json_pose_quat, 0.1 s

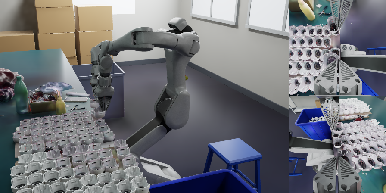R 171 -211 121, 10 56 -82, 98 -18 0, 3. L 179 -36 134, 0 -25 -97, -100 1 -1, 3. Base. Camera 549 1662 847, -32 -88 -34, -94 35 0
{"right": {"position": [0.171, -0.211, 0.121], "rotation": [0.190, -0.734, -0.610, -0.229], "gripper": 0.003}, "left": {"position": [0.179, -0.036, 0.134], "rotation": [0.087, 0.697, -0.706, 0.090], "gripper": 0.003}, "base": [0.000, 0.000, 0.000]}

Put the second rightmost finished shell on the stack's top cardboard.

{"right": {"position": [0.185, -0.266, 0.129], "rotation": [0.178, -0.736, -0.612, -0.229], "gripper": 0.000}, "left": {"position": [0.168, -0.086, 0.121], "rotation": [0.089, 0.698, -0.705, 0.086], "gripper": 0.000}}
